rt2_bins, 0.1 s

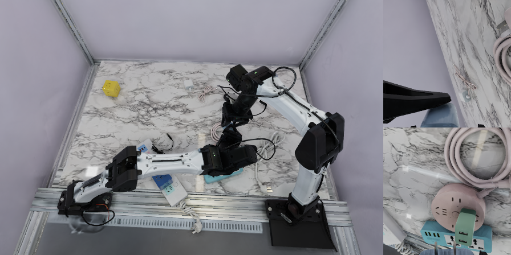R 285 -147 158, -16 29 -94, 13 -94 -31, 42. L 257 -151 155, 90 -18 -39, -33 27 -90, 46. Camera -114 -29 872, 47 3 -88, 4 -100 -1

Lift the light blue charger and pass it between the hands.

0 128 128 128 128 128 128 255 128 128 128 128 128 128 128
